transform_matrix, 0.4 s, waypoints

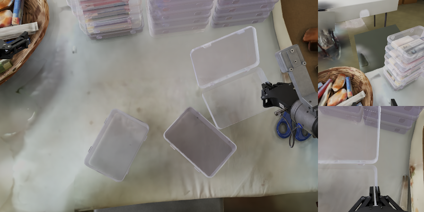R 394 -258 82, 57 24 -79, 40 -92 1, 2. L 464 330 221, 78 -20 -59, -25 -97 -1, 70. Camera 151 5 889, 23 0 -97, 1 -100 0
right matrix: 0.719 0.401 0.568 0.394 0.323 -0.916 0.237 -0.258 0.615 0.013 -0.788 0.082; gripper: 0.002
left matrix: 0.568 -0.254 0.783 0.464 -0.159 -0.967 -0.199 0.330 0.807 -0.011 -0.590 0.221; gripper: 0.070

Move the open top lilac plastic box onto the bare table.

right matrix: 0.786 -0.010 0.618 0.380 -0.006 -1.000 -0.010 -0.286 0.618 0.004 -0.786 0.058; gripper: 0.000
